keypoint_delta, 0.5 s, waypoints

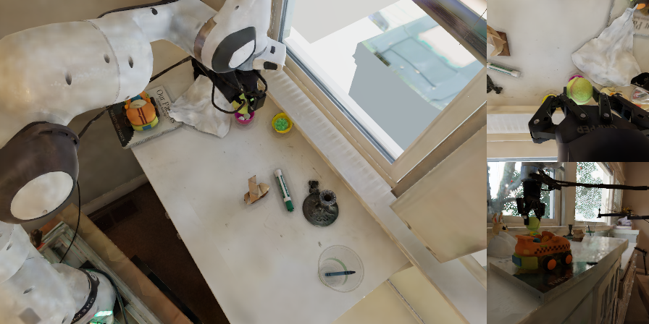R 10 717 553, -1 100 1, -58 -2 81, 62. Camera 811, 1 89 46, 100 -1 0

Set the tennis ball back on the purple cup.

R499501511479498529527500466
